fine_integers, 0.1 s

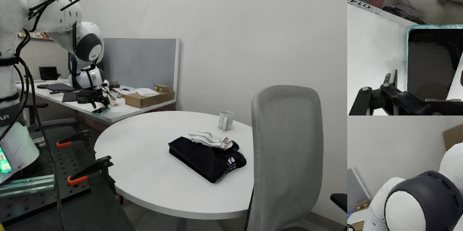R 433 680 17, 21 17 -96, -63 77 0, 84. Camera 85 -523 399, 61 72 -33, 78 -63 6
43291,67951,1711,-9687,27115,1324,8400

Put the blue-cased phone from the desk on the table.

43375,67880,1025,-9663,27105,1306,8380
